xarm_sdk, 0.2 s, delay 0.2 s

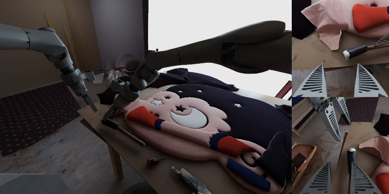R 284 223 154, 13 61 -78, 90 -41 -17, 61. L 357 350 162, 16 -17 -97, -73 -69 0, 97. Base. Camera -230 23 570, 86 0 -50, 0 -100 0
right.set_servo_cartesian([283.7, 223.1, 154.4, -167.7, -36.9, 57.9])
right.set_gripper_position(435)
left.set_servo_cartesian([356.5, 350.3, 162.2, -179.9, -13.5, -46.6])
left.set_gripper_position(690)
base.move(0.0, 0.0, 0.0)

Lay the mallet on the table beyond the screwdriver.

right.set_servo_cartesian([282.3, 221.1, 160.0, -167.8, -36.9, 57.9])
right.set_gripper_position(441)
left.set_servo_cartesian([356.5, 350.4, 162.3, -179.9, -13.5, -46.6])
left.set_gripper_position(696)
base.move(-0.1, -0.3, 0.0)
